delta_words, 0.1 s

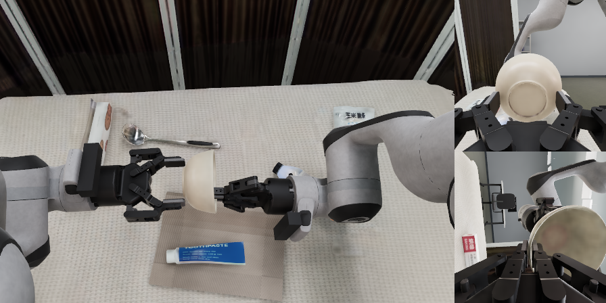R -27 680 307, -98 -19 -5, 19 -98 2, 6. L -88 622 305, 100 0 6, 6 0 -100, 74. Camera 878, 0 86 51, 100 0 0

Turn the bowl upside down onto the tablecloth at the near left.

R right 0 close 5 L tipaway 0 close 34
